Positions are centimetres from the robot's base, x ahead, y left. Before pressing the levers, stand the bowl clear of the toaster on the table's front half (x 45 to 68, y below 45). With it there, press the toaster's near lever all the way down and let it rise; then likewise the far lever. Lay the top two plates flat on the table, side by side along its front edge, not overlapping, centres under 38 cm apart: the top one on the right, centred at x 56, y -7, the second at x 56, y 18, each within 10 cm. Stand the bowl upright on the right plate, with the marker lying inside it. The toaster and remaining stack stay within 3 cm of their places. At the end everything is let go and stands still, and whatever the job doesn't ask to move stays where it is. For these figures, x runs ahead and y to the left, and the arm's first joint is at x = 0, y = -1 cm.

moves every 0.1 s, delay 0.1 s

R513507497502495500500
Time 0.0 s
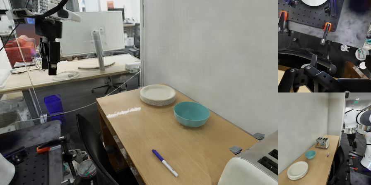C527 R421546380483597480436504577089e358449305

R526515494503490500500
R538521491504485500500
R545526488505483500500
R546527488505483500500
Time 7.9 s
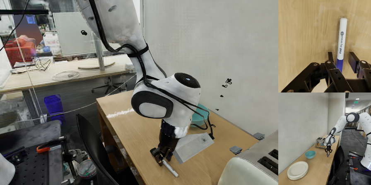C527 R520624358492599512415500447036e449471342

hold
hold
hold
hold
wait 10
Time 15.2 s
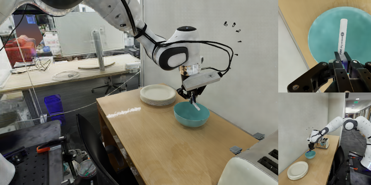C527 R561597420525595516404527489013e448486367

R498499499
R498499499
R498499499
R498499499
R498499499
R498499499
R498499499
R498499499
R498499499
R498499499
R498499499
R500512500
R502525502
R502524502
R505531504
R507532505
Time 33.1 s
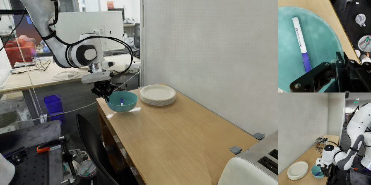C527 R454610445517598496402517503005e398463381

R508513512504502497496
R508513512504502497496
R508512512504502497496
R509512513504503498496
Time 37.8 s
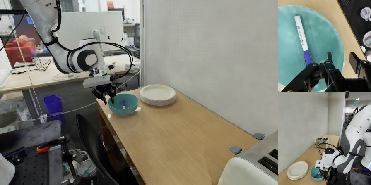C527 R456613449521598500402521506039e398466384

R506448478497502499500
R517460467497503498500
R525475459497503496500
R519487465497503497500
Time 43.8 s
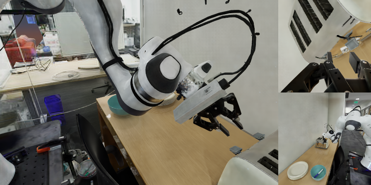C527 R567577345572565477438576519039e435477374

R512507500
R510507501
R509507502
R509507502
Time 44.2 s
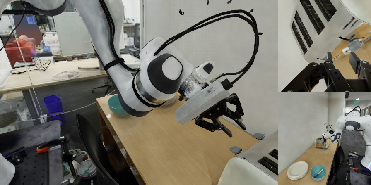C527 R568577344573565477438576519039e436477374

R509507502
R508507501
R506505501
R503502501
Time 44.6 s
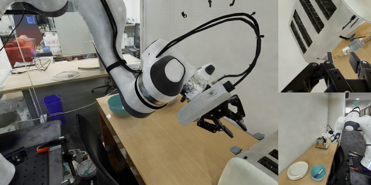C527 R570578344573565477438576519039e437478373

hold
hold
R498499500
R498499500
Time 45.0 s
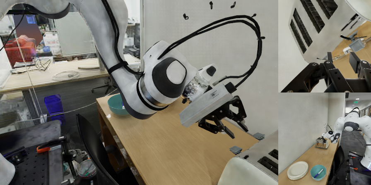C527 R571579345573564478438576518039e438479373

R498499500
R498499500
R498499500
R498499500
R498499500
R498499500
R498499500
R498499500
R498499500
R498499500
R498499500
R498499499
R498499499
R498499499
R498499499
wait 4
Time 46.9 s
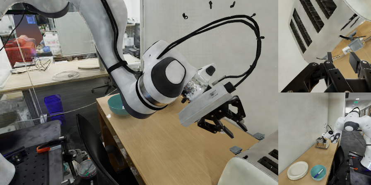C527 R570579345573565478438576519039e438479373

hold
hold
R501511497500500499462
R501522494500500499462
R501533494500500499465
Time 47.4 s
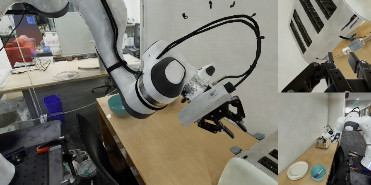C527 R570579344573565478438576519031e438479373

R503541495500500499475
R505543498500499499485
R506543500500499499495
R508541501
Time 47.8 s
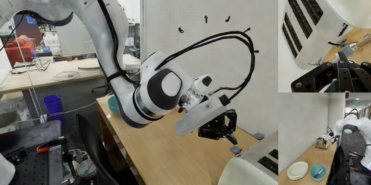C527 R568587343573565477438576518000e440485376

R511539502
R512531503
R512529503
R512530503
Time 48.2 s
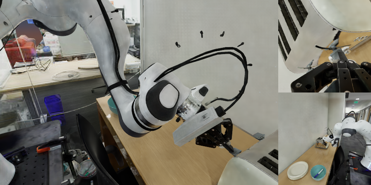C527 R567594342573564476438576517001e441491379

R512528503
R511528502
R511529502503501499500
R511529502503501499500
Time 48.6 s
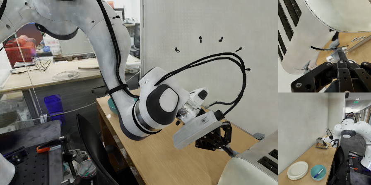C527 R568596342573564476438577516001e442494380

R511529502
R511527502
R510528502
R510528502503500499500
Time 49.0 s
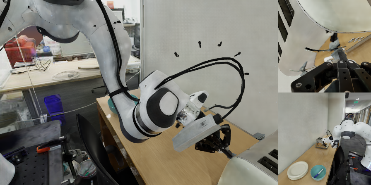C527 R568599342573564476438577517001e442497380

R510527502503500500500
R510525502503500500500
R510522502503500500500
R510520502503500499500
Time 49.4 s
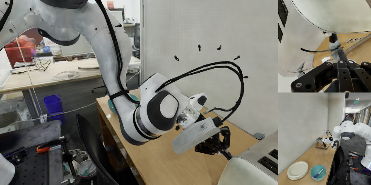C527 R568601342573564476438577516001e443498381

R509520502503500499500
R509520502
R509520502
R509518502
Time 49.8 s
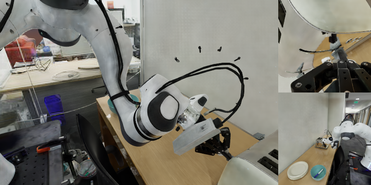C527 R568602343573564476438577517001e443499380

R508513501
R500500500
hold
hold
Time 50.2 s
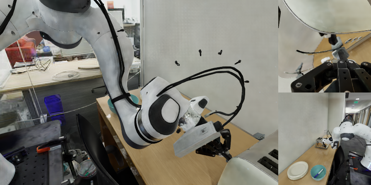C527 R569603343574564478439577518001e444500380

R498501500
R498501500
R499487500
R500473500
R501458500499501501500
R501445500
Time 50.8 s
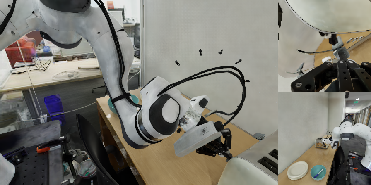C527 R570601343574563478440577519001e444499379

R509446506498501503500
R516452511498500504500
R517463513498500504500
R525475517498499504500
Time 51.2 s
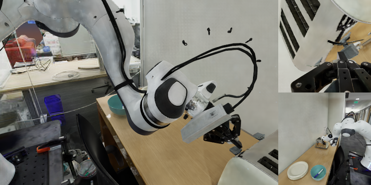C527 R575589345575563477441578520001e443492376

R530484520498499504500
R536489523498499503500
R528490518498499502500
R531490518497498502500
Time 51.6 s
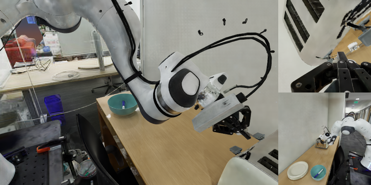C527 R584586350574564478440577521001e447489371

R534493518496498502500
R537495520496498502500
R531506515496498501500
R522517510496498501500
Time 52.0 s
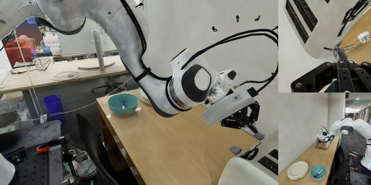C527 R593586355573565478439576522001e451492367

R513525505495499501500
R507529503495499501500
R505527504496500501500
R504525503
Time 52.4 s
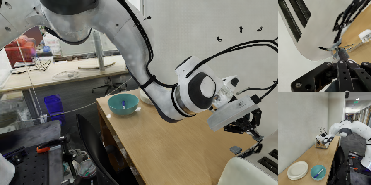C527 R596593357573565478438576520001e454498366

R504518503
R504516503
R503515502
R503514501
